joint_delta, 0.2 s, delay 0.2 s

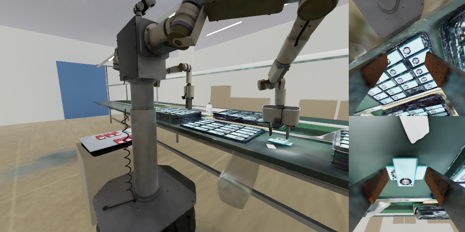R joints -27 19 -96 -114 -48 35, 520 -576 48, 34 0 -94, 1 100 0, 66. L joints 11 93 -85 -79 90 120, 384 -14 161, 0 0 -100, 47 88 0, 67. Camera -371 -762 283, 62 76 -18, 78 -63 0

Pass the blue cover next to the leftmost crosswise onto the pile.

R500500500500500500499 L505399471492492377498
